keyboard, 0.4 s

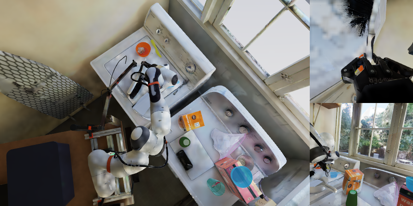R -76 1256 555, -60 56 56, -60 -79 15, 26. Camera 1345, 1 98 20, 100 -1 0

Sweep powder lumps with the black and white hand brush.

> d44 s32 e6 x26
